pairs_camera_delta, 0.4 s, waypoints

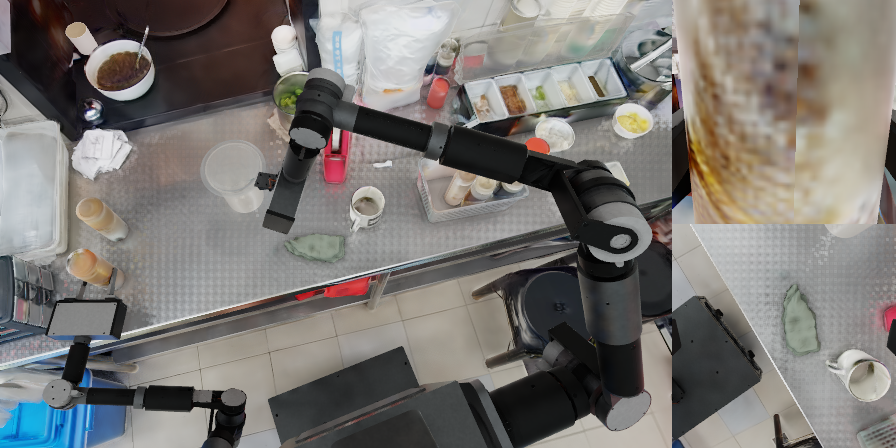R -99 -38 831, -23 26 94, 25 -92 31, 82. L -587 122 1115, -1 -87 49, -100 1 0, 60. Base. Camera 1157, 0 -36 -93

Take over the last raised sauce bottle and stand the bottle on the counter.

L: position x=+0 y=+0 z=+0 grip=+22 | base forward=+0 left=+0 turn_left=+0.0
